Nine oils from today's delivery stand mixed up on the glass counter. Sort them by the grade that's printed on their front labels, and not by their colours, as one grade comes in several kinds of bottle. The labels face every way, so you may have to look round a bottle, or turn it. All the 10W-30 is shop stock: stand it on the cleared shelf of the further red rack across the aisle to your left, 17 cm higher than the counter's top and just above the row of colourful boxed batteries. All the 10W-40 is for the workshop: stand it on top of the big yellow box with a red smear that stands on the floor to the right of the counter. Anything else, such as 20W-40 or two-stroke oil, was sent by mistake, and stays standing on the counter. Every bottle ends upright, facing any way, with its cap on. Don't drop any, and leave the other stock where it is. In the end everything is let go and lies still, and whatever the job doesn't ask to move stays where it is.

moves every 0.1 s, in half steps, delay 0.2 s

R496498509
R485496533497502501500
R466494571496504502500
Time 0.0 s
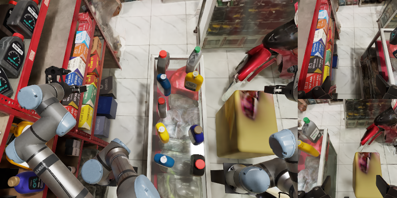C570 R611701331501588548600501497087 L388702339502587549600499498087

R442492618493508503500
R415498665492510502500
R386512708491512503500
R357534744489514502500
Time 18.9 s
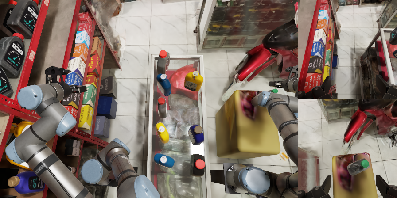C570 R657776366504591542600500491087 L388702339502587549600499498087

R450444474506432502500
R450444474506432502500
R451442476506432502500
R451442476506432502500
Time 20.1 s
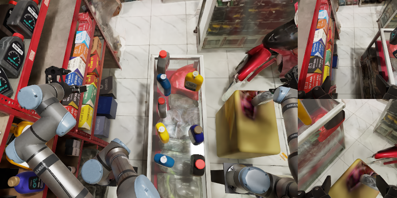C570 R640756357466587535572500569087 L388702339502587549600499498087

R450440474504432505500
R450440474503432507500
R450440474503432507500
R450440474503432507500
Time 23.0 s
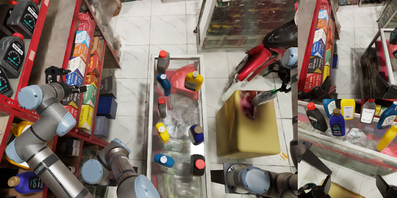C570 R615729347446582481466500594087 L388702339502587549600499498087

R305534639503480481500
R245542646505476479500
R302530603506482485500
R234540608507478483500
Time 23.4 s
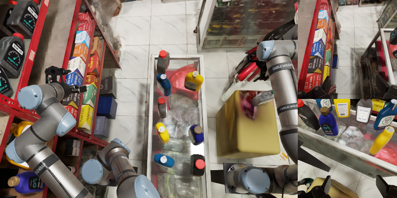C570 R595732363454586477459503591087 L388702339502587549600499498087

R292530576506484487500
R218540575510482485500
R279532551508486488500
R211540542511484488500
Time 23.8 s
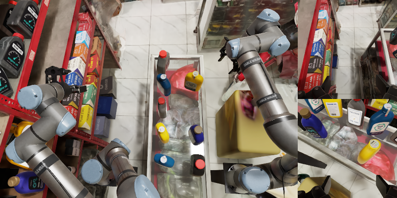C570 R564737377463590475451504587087 L388702339502587549600499498087

R277532526508488491500
R224538512510484492500
R290530503508488496500
R257534488508488496500
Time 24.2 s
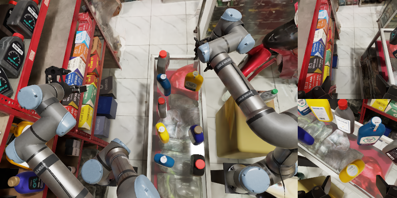C570 R533741382469592477446503584087 L388702339502587549600499498087

R261534476509488497500
R290528472508490496500
R348522475507492497500
R406512482504496498500
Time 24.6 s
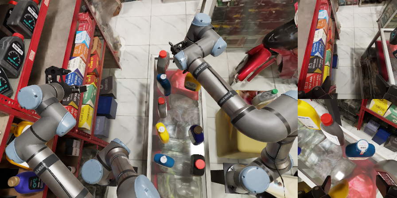C570 R505745381472593478442501581087 L388702339502587549600499498087

R449508490
R476504496
R488502499
R496500499
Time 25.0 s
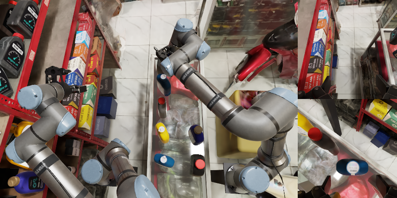C570 R494747379473594479440501580087 L388702339502587549600499498087

hold
hold
hold
hold
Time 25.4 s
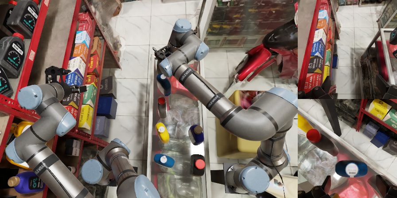C570 R493747378473594479440500580087 L388702339502587549600499498087

R498512499500500500481
R495522497500500500481
R495522497500500500481
R494528494
R494532494500500500491
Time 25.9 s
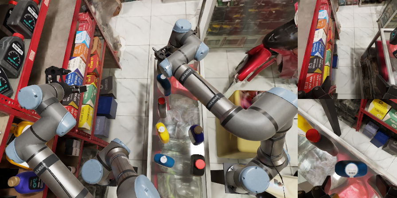C570 R493748378473594480440500580077 L388702339502587549600499498087

R494532494
R493532493
R493532493
R493530493
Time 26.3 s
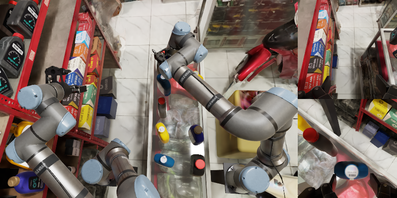C570 R492751378473594480440500580068 L388702339502587549600499498087

R494528494
R496522495
R498520496
R498518496
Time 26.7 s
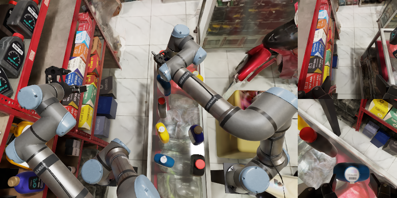C570 R491754377472594480440500580068 L388702339502587549600499498087

R498518496
R498518496
R498518496
R498516496
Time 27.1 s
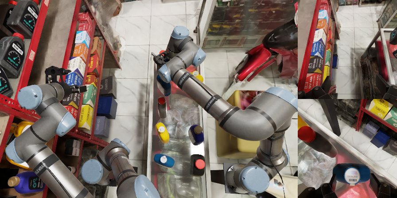C570 R491756377472594480440500580068 L388702339502587549600499498087

R498516496
R498512496
R497512498
R497512498
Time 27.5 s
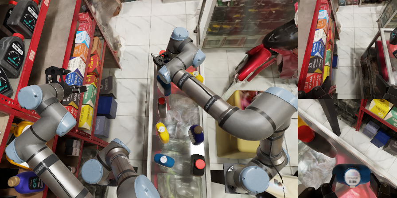C570 R490758377472594480440500580068 L388702339502587549600499498087

R497512498
R499512497
R499510497
R499510497
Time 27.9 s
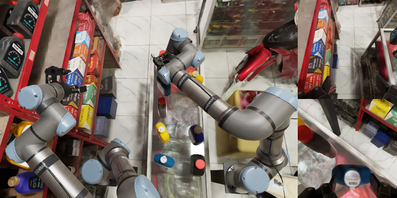C570 R490759376472594480440500580068 L388702339502587549600499498087

R499510497
R499512497
R499512497
R498512496
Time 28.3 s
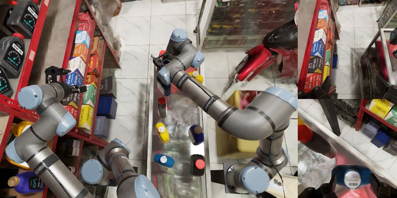C570 R490759376472594480440500580068 L388702339502587549600499498087

R498512496
R499508497498500499460
R499508497498500499460
R501506498500500500460
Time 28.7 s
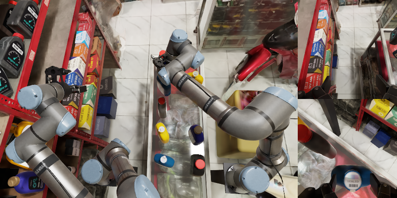C570 R489760376472594480440500580068 L388702339502587549600499498087

R501504498
R501502498500500500460
R500502500500500500460
R501500498500500500462
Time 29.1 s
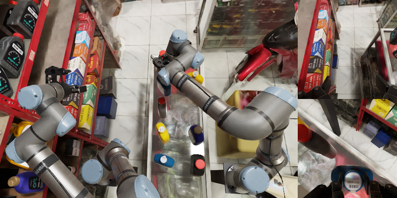C570 R489761376473594480441500580038 L388702339502587549600499498087

R500500500500500500462
R500500500500500500462
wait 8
R501478498
R502456497
R518424476500512500490
R534394457500526500490
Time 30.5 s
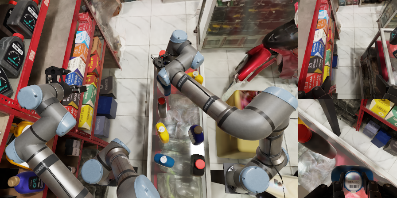C570 R490761376473594479441500580038 L388702339502587549600499498087

R553382432502540501490
R569384412500552500490
R580388400502558501490
R586392394501562503490
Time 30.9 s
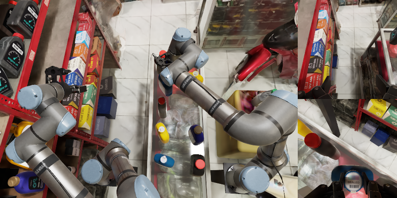C570 R494749370471594483450501587038 L388702339502587549600499498087

R588394391501564503490
R589396389501566503490
R589396389502566501490
R591396387502566501490
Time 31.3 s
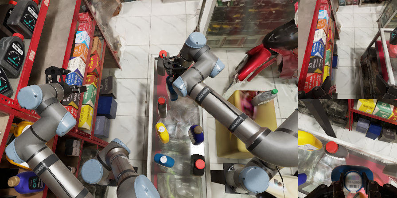C570 R504737357468594491474501597038 L388702339502587549600499498087

R591396387502566501490
R591398387502566501490
R589400389500566500490
R587404392500564500490
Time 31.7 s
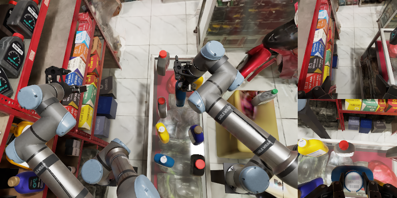C570 R513726345466594499498500600038 L388702339502587549600499498087

R576416409501554503490
R563430424501546503490
R545452448501530503490
R528468469502518501490
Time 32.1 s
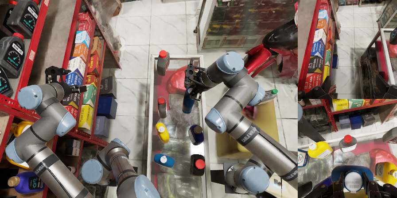C570 R524714331468594509527500596038 L388702339502587549600499498087

R517482482500510500490
R508490491
R503494495
R501494498
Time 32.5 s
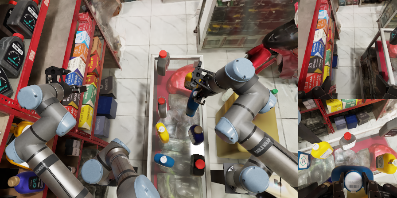C570 R528710328468594511534500594038 L388702339502587549600499498087

R501494498
R500494500
R500496500
hold
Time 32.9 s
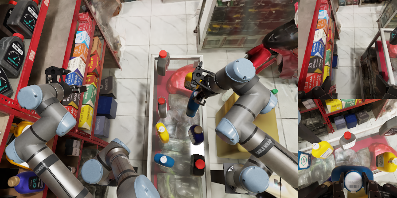C570 R528710327468594511535500594038 L388702339502587549600499498087

R502504508
R509522526
R525548556501502498490
R546582589501504496490
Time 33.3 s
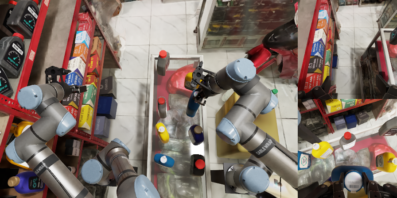C570 R528710328468594512535500594038 L388702339502587549600499498087

R576620624499506494490
R611656650497508493490
R596632623499506494490
R631656632499506494490
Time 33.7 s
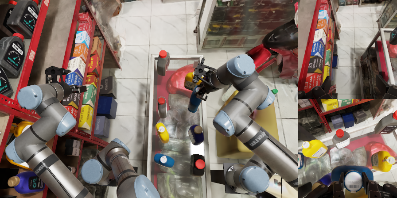C570 R534720339470594513536499593038 L388702339502587549600499498087

R670682634498508496490
R646650606498506496490
R689680606497508498490
R645636571497506498490
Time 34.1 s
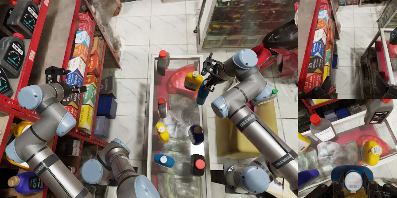C570 R550738356472595513539499592038 L388702339502587549600499498087

R693668568497506498490
R650630546497506498490
R703668538497506501490
R659630523497506501490
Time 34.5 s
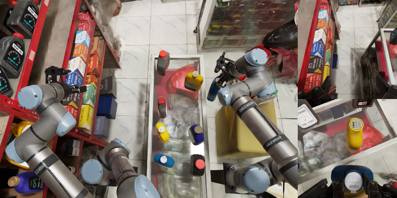C570 R570756366474596513541499591038 L388702339502587549600499498087

R709666508497508501490
R663630499499506502490
R706662477499508502490
R658626477499506502490
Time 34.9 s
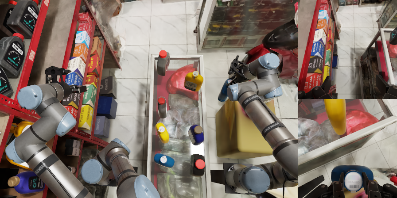C570 R589771369474596513543500590038 L388702339502587549600499498087

R695654451499508504490
R717672422499508504490
R678642430499506504490
R687652402501508506490
